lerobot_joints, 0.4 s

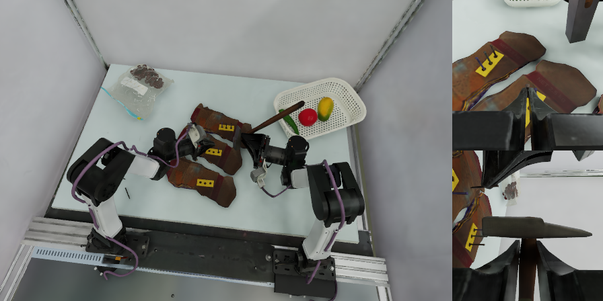R joints 13 109 39 63 -67 -95, 373 -73 158, 16 99 -5, 2 4 100, 20. L joints -25 109 39 57 33 10, 375 42 96, 52 -84 -18, -85 -52 -6, 2. Camera -91 -43 955, 46 3 -89, 10 -99 2
{"right_j1.pos": 12.6, "right_j2.pos": 108.7, "right_j3.pos": 38.8, "right_j4.pos": 62.9, "right_j5.pos": -67.4, "right_j6.pos": -95.2, "right_grip.pos": 23, "left_j1.pos": -24.5, "left_j2.pos": 108.5, "left_j3.pos": 38.6, "left_j4.pos": 57.3, "left_j5.pos": 33.3, "left_j6.pos": 10.3, "left_grip.pos": 3}

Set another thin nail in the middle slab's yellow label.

{"right_j1.pos": 12.6, "right_j2.pos": 108.7, "right_j3.pos": 38.8, "right_j4.pos": 62.9, "right_j5.pos": -67.4, "right_j6.pos": -95.2, "right_grip.pos": 0, "left_j1.pos": -24.6, "left_j2.pos": 110.7, "left_j3.pos": 39.1, "left_j4.pos": 55.8, "left_j5.pos": 32.9, "left_j6.pos": 10.2, "left_grip.pos": 0}
